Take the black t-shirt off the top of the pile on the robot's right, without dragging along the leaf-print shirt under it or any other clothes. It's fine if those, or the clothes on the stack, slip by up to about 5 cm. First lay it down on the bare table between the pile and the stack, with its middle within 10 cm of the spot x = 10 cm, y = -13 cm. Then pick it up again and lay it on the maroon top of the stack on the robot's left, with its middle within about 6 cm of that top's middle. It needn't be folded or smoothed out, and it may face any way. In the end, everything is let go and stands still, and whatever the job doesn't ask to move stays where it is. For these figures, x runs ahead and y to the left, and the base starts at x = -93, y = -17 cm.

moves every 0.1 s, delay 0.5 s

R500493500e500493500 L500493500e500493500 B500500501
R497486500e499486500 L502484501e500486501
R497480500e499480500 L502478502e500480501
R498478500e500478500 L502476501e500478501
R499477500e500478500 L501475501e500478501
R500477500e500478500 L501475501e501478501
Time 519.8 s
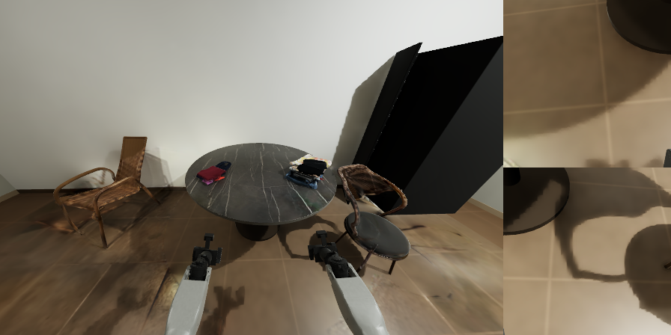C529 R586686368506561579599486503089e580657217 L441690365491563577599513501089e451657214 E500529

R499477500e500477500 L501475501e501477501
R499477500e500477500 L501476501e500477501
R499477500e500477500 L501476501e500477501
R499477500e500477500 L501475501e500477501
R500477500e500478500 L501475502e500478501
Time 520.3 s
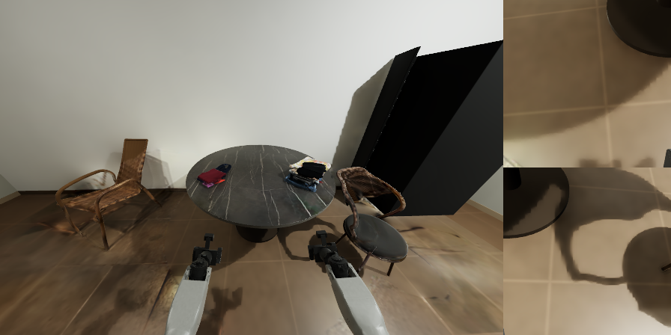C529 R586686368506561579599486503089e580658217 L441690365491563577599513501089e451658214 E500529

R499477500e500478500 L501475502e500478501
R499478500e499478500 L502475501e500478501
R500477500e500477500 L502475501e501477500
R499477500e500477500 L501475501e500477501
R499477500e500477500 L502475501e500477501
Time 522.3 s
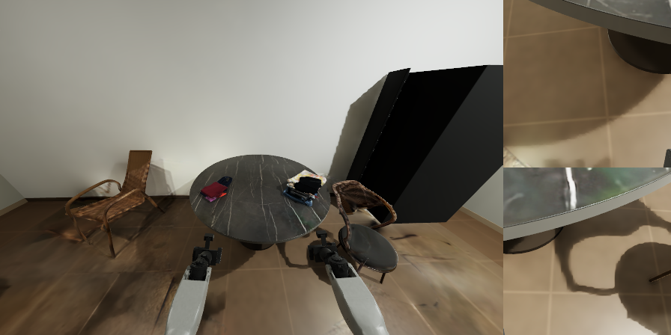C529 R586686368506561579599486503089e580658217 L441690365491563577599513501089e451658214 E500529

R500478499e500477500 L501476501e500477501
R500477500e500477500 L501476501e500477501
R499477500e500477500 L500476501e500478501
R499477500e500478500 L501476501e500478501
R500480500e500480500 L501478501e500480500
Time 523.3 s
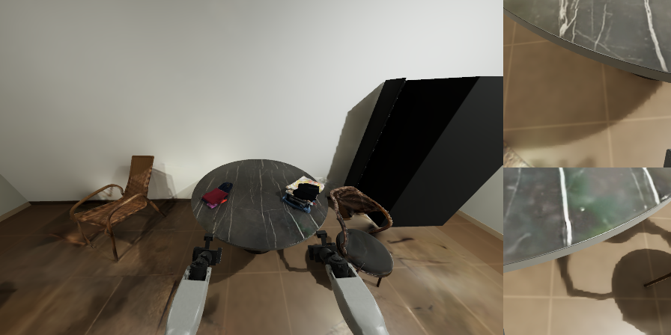C529 R586686368506561579599486503089e580659217 L441690365491563577599513501089e451659214 E500529

L501497501
L500497501
L500498500
hold
hold
L500498500
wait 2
R503492502498492498500 L499493494
R507486505496485495500 L499487487501501499500
R517480507496482492496 L498485482501502498500
R524475510497482491500e569480518 L496489480500502498500
R519475509496480492494e570475520 L494489480500502499500
R514478508495478492500e569470522 L496487482
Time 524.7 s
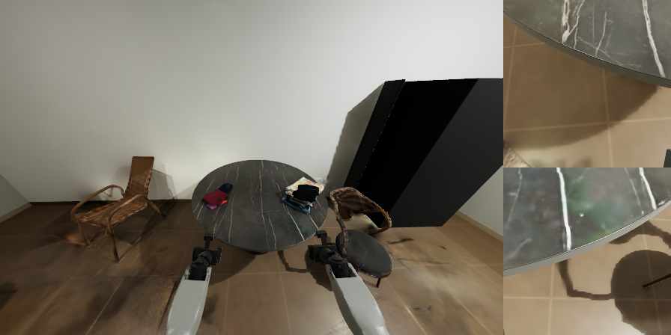C529 R584686368503562578599488507089e585657218 L441689365491563577599513501089e451658213 E500529

R516477508495477491495e568466525 L498487482501502499500
R519475509495477491500e567461528 L498487482
R522475510495476490495e565457530 L497487481500502498500
R522474510495476490500e561454532 L496487482
R522473510495476490500e555453533 L496487482501501499500
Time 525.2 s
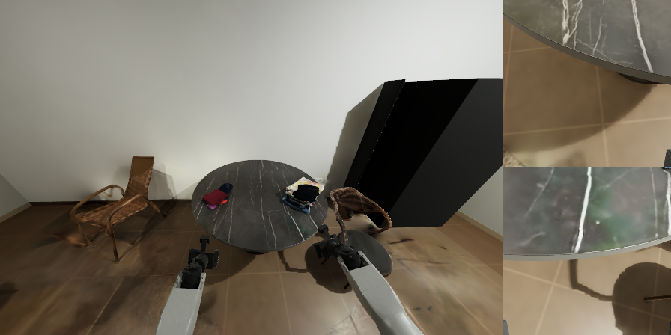C529 R588679371486567573591480536082e608650224 L441682357495561579599511498089e448658205 E500529

R523473510495476490500e548453533 L497487482501502498500
R524472512496478491494e540455533 L498488481500502498500
R524472513497480491494e531459531 L496486482501502499500
R521473513497482492494 L497486482e488492482
R518475511497483493500 L498487482500502499500
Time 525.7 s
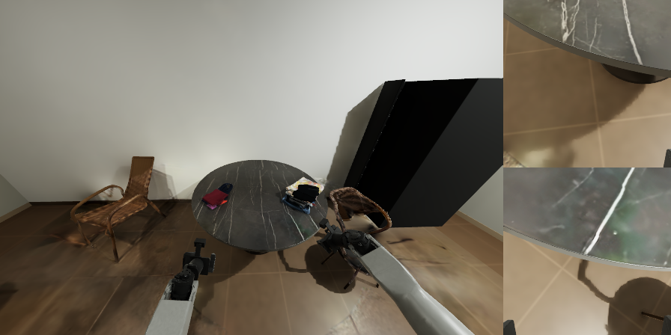C529 R591673373472574561574476563076e628638233 L440675349498560580600509496089e445656198 E500529

R514477510497482494500 L496487482500502499500
R514478510497482494500 L495486482501502498500
R515478511497483494494 L497487482
R514476512498483494494 L498488481500502499500
R513476511498483494494 L499486482501502499500
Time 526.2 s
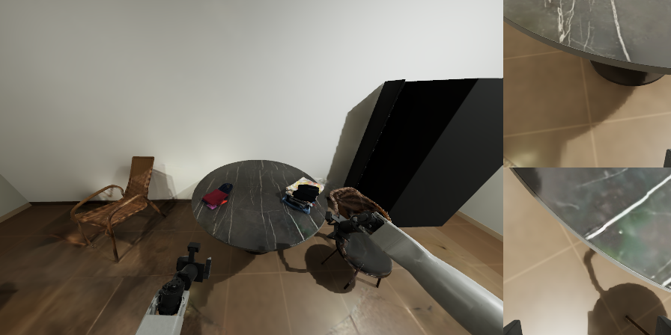C529 R598663376462583541541476588069e643621248 L439668341503558581600506492089e442654189 E500529

R512477510497483494500 L497486482501502499500
R511478510497483494500 L497487482e488489482
R509478511497482495500 L498487482500502498500e487488482
R508479510496482495494 L496486482
R509479510497483495494 L496486483501501499500
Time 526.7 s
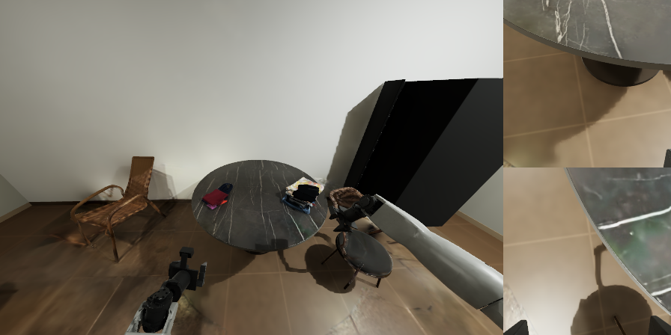C529 R604655378461590519503481598062e645611261 L438661332507556582599504489089e437651180 E500529

R508479510497483495494e495475526 L499486482501502498500
R509479510497482494500e496471526 L499487482501502498500e489486481
R512477510496480494500e494470527 L497486482501502499500e487484481
R514472512497480494500 L497486482
R507477511499489497500 L497491489
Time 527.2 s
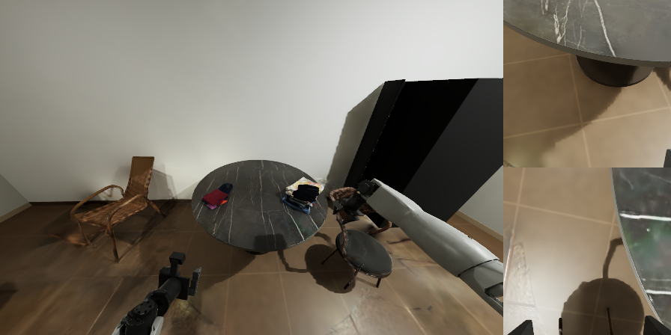C529 R610647381468595500470490595055e641603274 L436654324510555583599502487089e433646172 E500529

R499488507e498490507 L501497496
R497499501e502494501
R501503498
R503498500
R502498500
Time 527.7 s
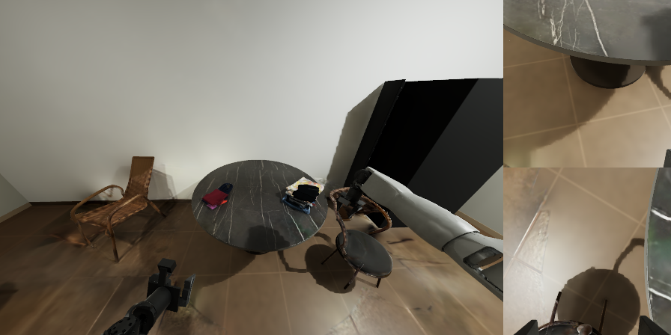C529 R615638385479597486443499582052e639595283 L435647316513553584599501484089e430642165 E500529

R501498500
hold
hold
B505500500
B510500500
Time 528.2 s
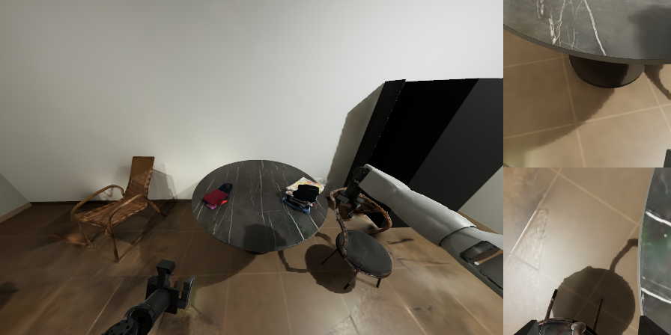C529 R614639384479597485443500582052e638593285 L436648316513553583599500484089e430641164 E500529

B515500500
B518500500
B519500500
B519500500
B520500500
B520500500
B520500500
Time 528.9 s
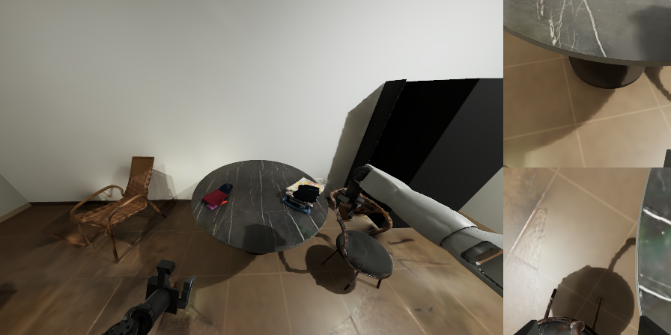C529 R614639384479597486443500582052e638593285 L436648316513553583599500484089e430641164 E500529

B520500500
B520500500
B520500500
B520500500
B520500500
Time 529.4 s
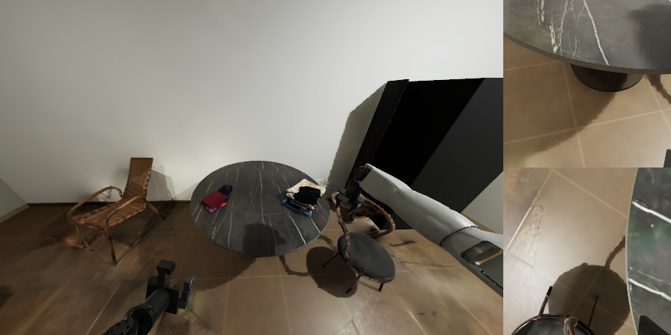C529 R614639385479597486443500582052e638593285 L436648316513553583599500484089e430641164 E500529

B519500500
B519500500
B519500500
B520500500
B520500500
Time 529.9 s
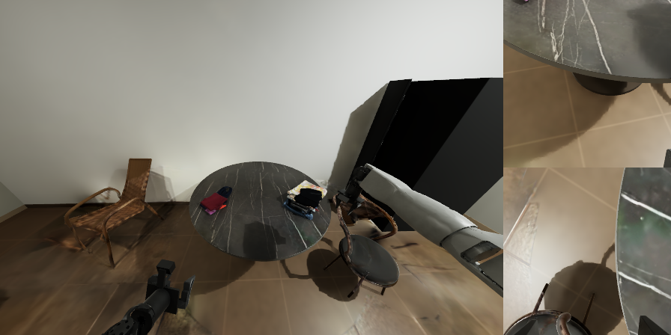C529 R614639385479597486443500582052e638593285 L436648316513553583599500484089e430641164 E500529

B520500500
B520500500
B520500500
B520500500
B520500500
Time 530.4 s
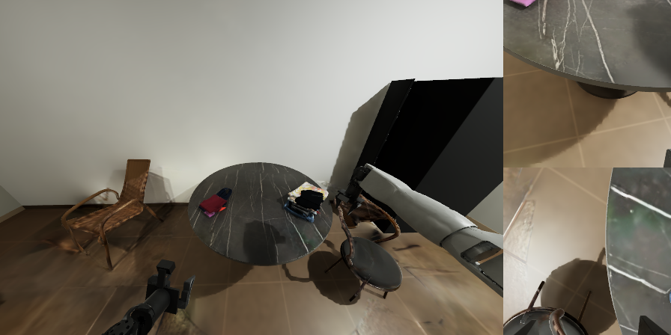C529 R614639385479597486443500582052e638593285 L436648316513553583599500484089e430641164 E500529

B520500500
B520500500
B520500500
B520500500
B519500500
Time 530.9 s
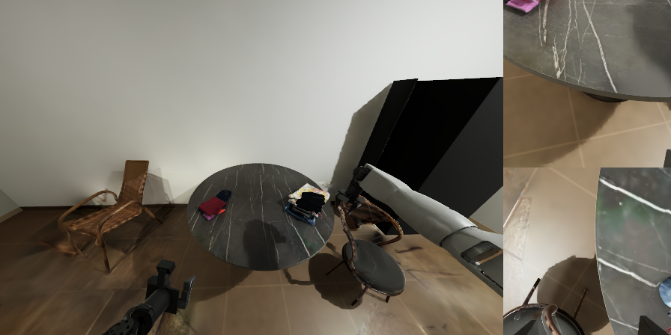C529 R614639385479597486443500582052e638593285 L436648316513553583599500484089e430641164 E500529

B519500500
B519500500
B520500500
B520500500
B520500500
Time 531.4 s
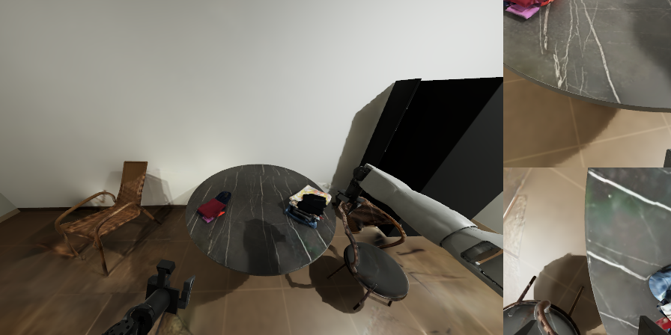C529 R614639385479597486443500582052e638593285 L436648316513553583599500484089e430641164 E500529

B520500500
B520500500
B520500500
B520500500
B520500500
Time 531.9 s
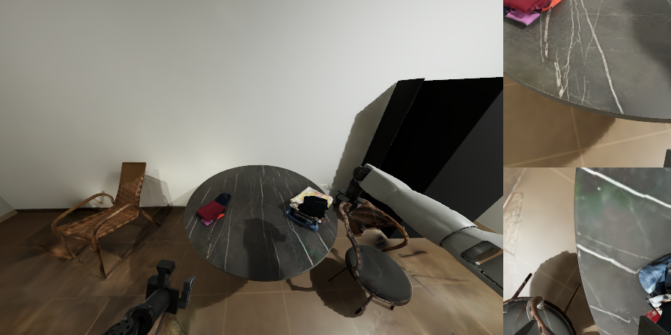C529 R614639385479597486443500582052e638593285 L436648316513553583599500484089e430641164 E500529

B519500500
B519500500
B519500500
B520500500
B520500500
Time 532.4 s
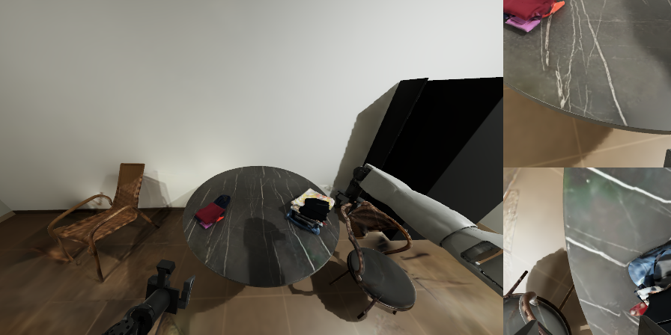C529 R614639385479597486443500582052e638593285 L436648316513553583599500484089e430641164 E500529

B520500500
B520500500
B520500500
B520500500
B520500500
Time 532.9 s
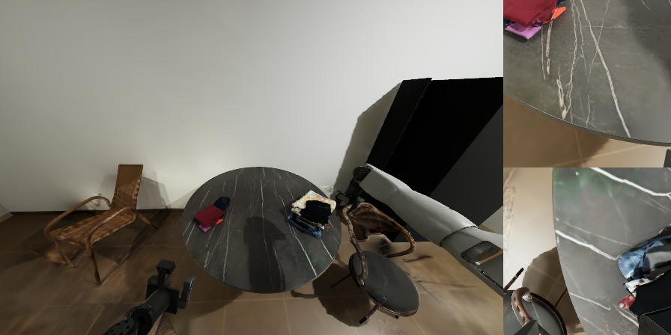C529 R614639385479597486443500582052e638593285 L436648316513553583599500484089e430641164 E500529

B520500500
B520500500
B520500500
B519500500
B519500500
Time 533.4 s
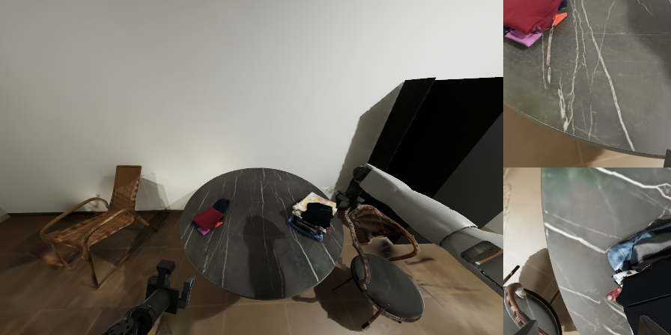C529 R614639385479597486443500582052e638593285 L436648316513553583599500484089e430641164 E500529

B519500500
B520500500
B520500500
B520500500
B520500500
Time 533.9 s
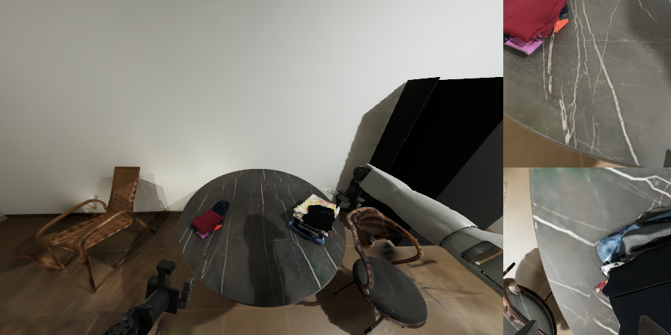C529 R614639385479597486443500582052e638593285 L436648316513553583599500484089e430641164 E500529

B520500500
B520500500
B520500500
B520500500
B520500500
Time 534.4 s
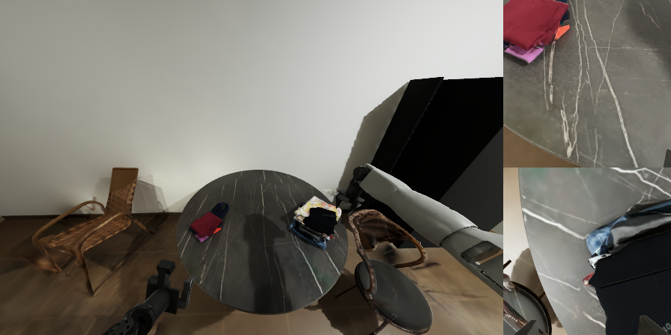C529 R614639385479597486443500582052e638593285 L436648316513553583599500484089e430641164 E500529

B519500500
B519500500
B519500500
B520500500
B520500500
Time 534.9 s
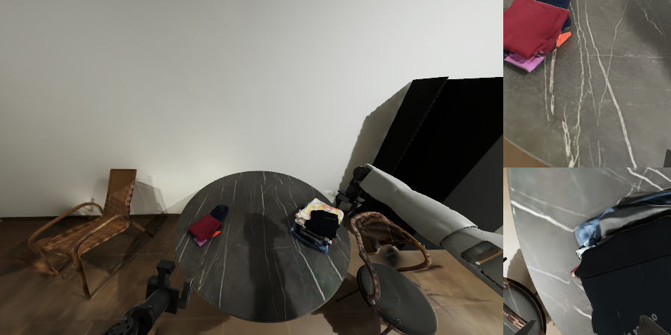C529 R614639385479597486443500582052e638593285 L436648316513553583599500484089e430641164 E500529

B520500500
B520500500
B520500500
B520500500
B520500500
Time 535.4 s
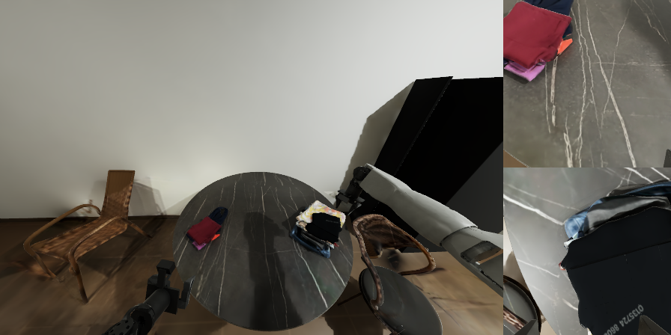C529 R614639385479597486443500582052e638593285 L436648316513553583599500484089e430641164 E500529

B520500500
B520500500
B520500500
B520500500
B519500500
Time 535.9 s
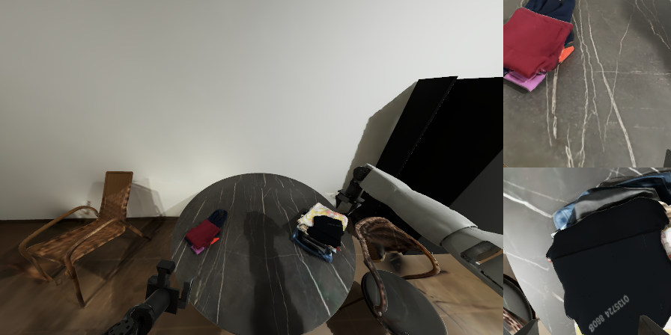C529 R614639385479597486443500582052e638593285 L436648316513553583599500484089e430641164 E500529

B519500500
B519500500
B520500500
B520500500
B520500500
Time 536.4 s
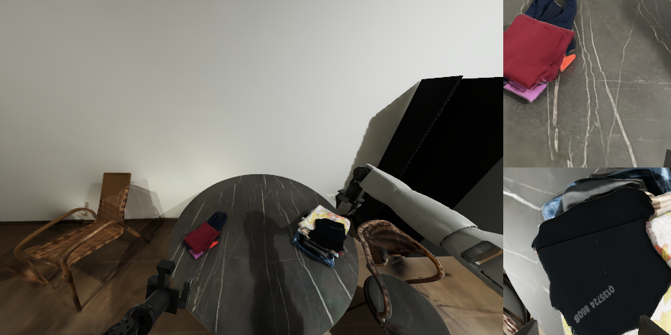C529 R614639385479597486443500582052e638593285 L436648316513553583599500484089e430641164 E500529

B520500500
B520500500
B520500500
B520500500
B520500500
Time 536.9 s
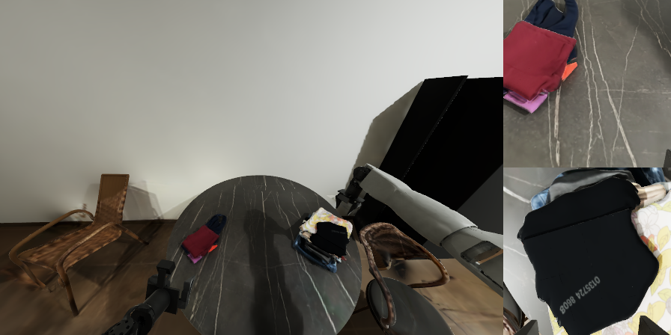C529 R614639385479597486443500582052e638593285 L436648316513553583599500484089e430641164 E500529

B520500500
B520500500
B519500500
B519500500
B519500500
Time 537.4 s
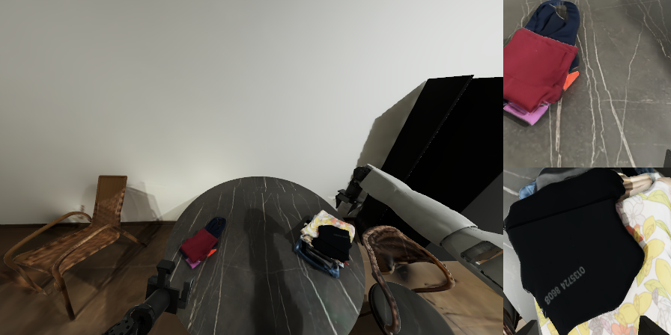C529 R614639385479597486443500582052e638593285 L436648316513553583599500484089e430641164 E500529

B520500500
B520500500
B520500500
B520500500
B520500500
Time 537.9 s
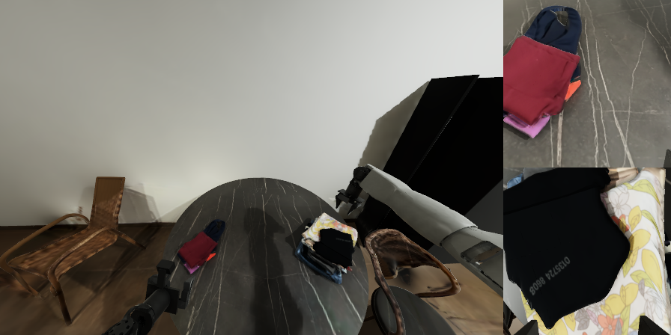C529 R614639385479597486443500582052e638593285 L436648316513553583599500484089e430641164 E500529

B515500500
B510500500
B505500500
hold
hold
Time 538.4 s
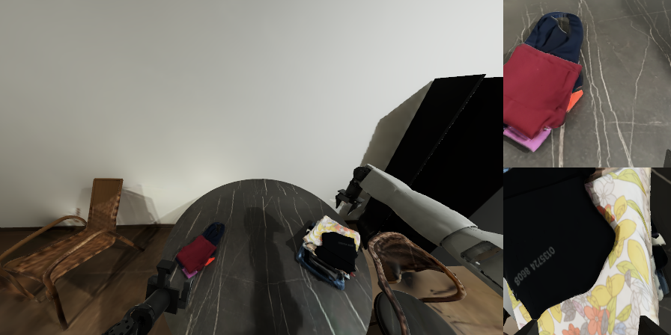C529 R614639385479597486443500582052e638593285 L436648316513553583599500484089e430641164 E500529

hold
R495513499499499501500
R490527499499498501500
R487536498498497501500
R488529497498497501500e498496503
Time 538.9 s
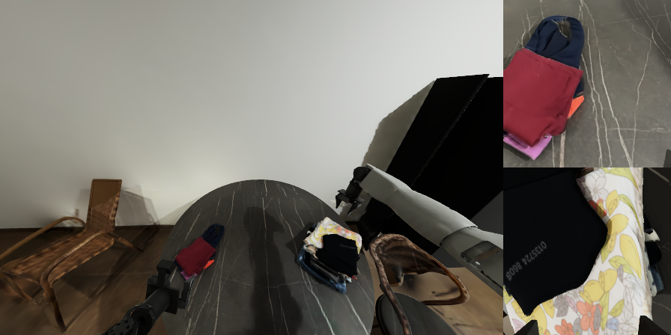C529 R614639385479597486443500582052e638593285 L436648316513553583599500484089e430641164 E500529

R488527498498497502500e499493504
R493521502499497501500
R495519505500499501500
R493520501500498501500
R489522498499497502500e494499505
R490521497e495497505
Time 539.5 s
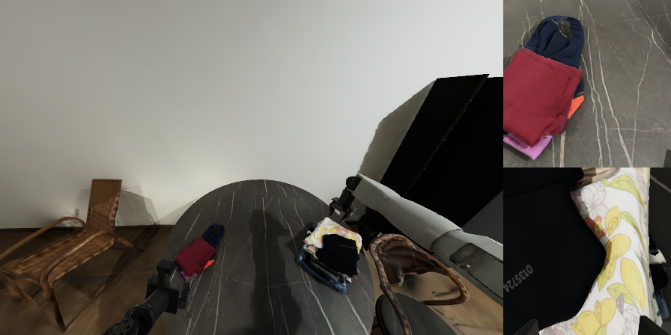C529 R608654383477595482440501580052e636595286 L436648316513553583599500484089e430641164 E500529

R495514500
R496506504500499501500
R497507502
R496508501
R496506500e499494504
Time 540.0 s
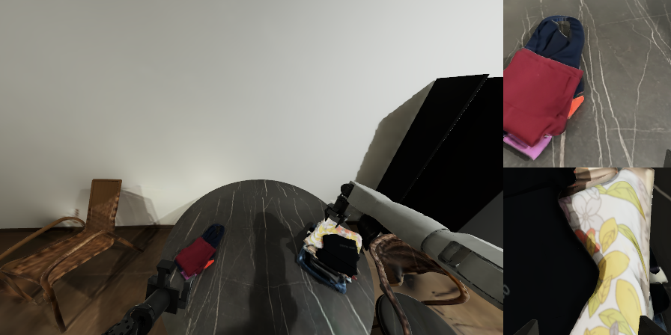C529 R605665383475595480438500578052e633596288 L436648316513553583599500484089e430641164 E500529

R496506500500498500500e499492504
R499505500
R499501503
R498500502
hold
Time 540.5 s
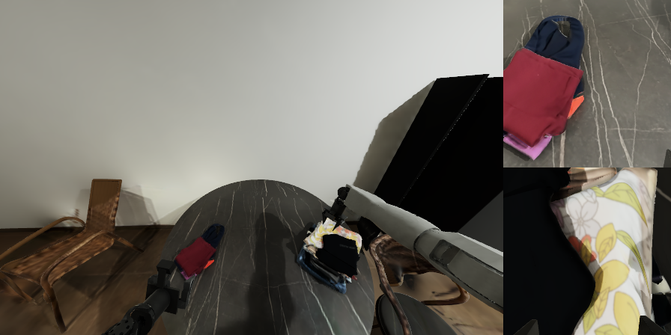C529 R603669384474594480437500578052e631597289 L436648316513553583599500484089e430641164 E500529

hold
hold
hold
hold
R500509500499499501500
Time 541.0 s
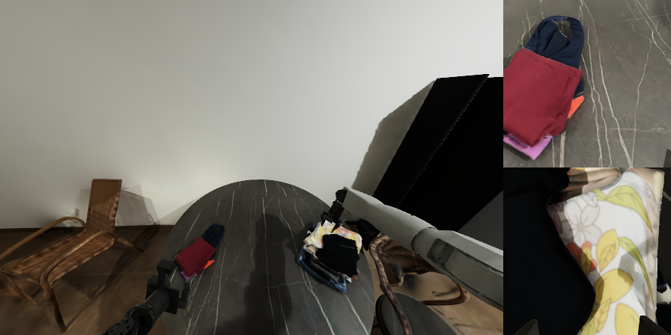C529 R602672383475594479437500577052e630596290 L436648316513553583599500484089e430641164 E500529

R499518500
R497523500
R496524498
R496516497
R498512498499499501500
R500511499
R501511499
